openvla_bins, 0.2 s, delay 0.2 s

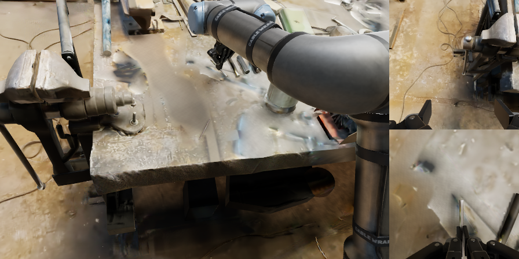R 89 -232 995, -14 58 80, 81 -40 43, 6. L -480 7 319, -24 13 96, 95 -19 26, 87. Camera 699, 14 -57 -81

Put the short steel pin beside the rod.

128 128 128 127 128 128 0 128 128 128 128 128 128 254
